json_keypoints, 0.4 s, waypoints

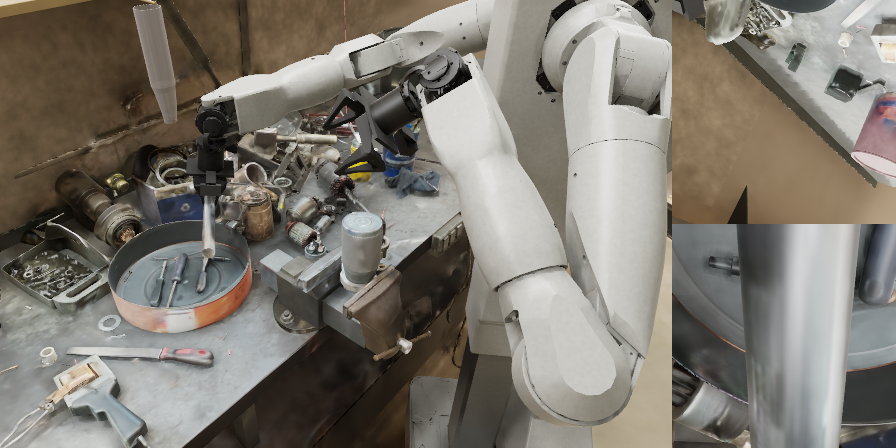R 720 3 169, 16 2 -99, 94 29 16, 24. L 404 210 431, 79 -3 -61, -30 84 -44, 89. Camera 322 976 833, 9 -80 -59, -99 -11 0
{"right": {"points": [701.1, 0.7, 287.5, 699.5, -3.5, 165.6, 741.3, 9.3, 172.6]}, "left": {"points": [308.9, 213.8, 503.7, 387.7, 255.8, 406.6, 420.6, 163.7, 454.8]}}

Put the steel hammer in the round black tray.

{"right": {"points": [740.7, 41.1, 263.4, 754.5, 43.0, 143.8, 773.8, 46.4, 147.8]}}
